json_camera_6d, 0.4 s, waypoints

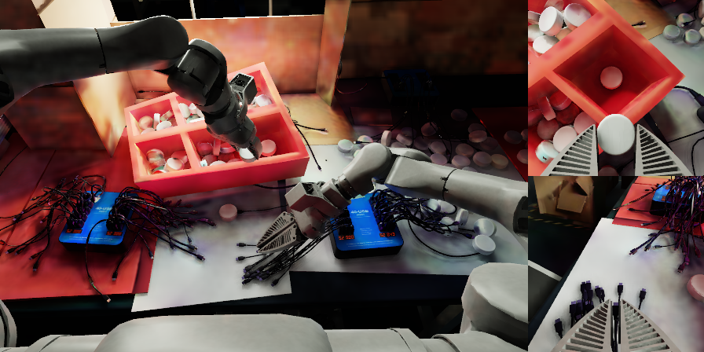R -1 173 849, -72 60 35, -29 -72 62, 8. L -39 -64 869, 20 31 93, 88 37 -31, 47. Camera 801, -2 -65 -76
{"right": {"position": [-0.001, 0.173, 0.849], "rotation": [-0.626, -0.348, -0.698, -0.293, -0.724, 0.625], "gripper": 0.008}, "left": {"position": [-0.039, -0.064, 0.869], "rotation": [0.440, -0.875, 0.202, 0.876, 0.369, -0.309], "gripper": 0.047}}

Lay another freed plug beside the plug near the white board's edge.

{"right": {"position": [0.011, 0.192, 0.836], "rotation": [-0.629, -0.316, -0.710, -0.343, -0.708, 0.618], "gripper": 0.000}, "left": {"position": [-0.018, -0.098, 0.902], "rotation": [0.333, -0.923, 0.193, 0.926, 0.282, -0.250], "gripper": 0.036}}
